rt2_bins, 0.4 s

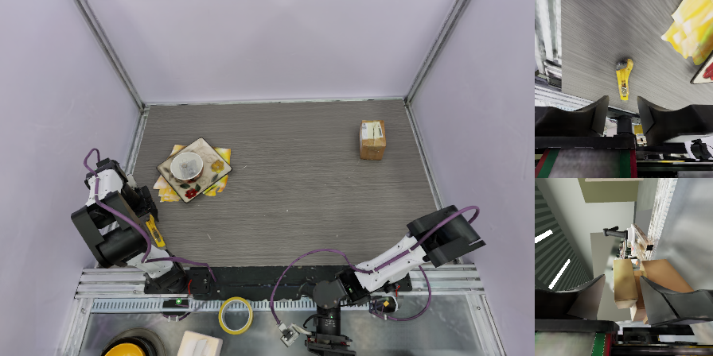R -243 -144 157, -99 10 -11, 10 -2 -99, 71. L 181 422 59, 2 1 -100, 53 -85 0, 58. Camera -178 -1 944, 50 3 -86, -1 -100 -3

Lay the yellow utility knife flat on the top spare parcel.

0 126 120 127 126 128 125 44 132 131 126 131 125 126 85
